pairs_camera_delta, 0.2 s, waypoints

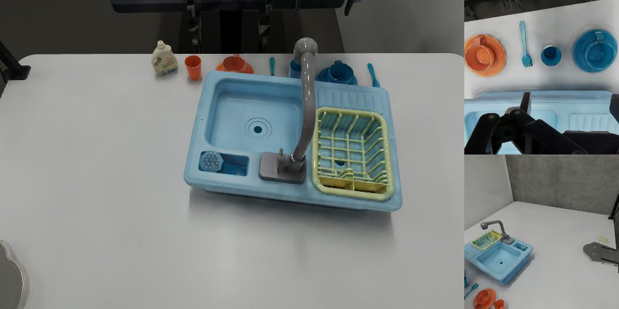R 169 -272 563, 1 45 89, 99 13 -8, 88. Camera 590, 0 -46 -89

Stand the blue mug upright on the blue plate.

position x=+1 y=+2 z=+1 rotation rx=+0.1 ry=+0.1 rz=+0.3 grip=+1
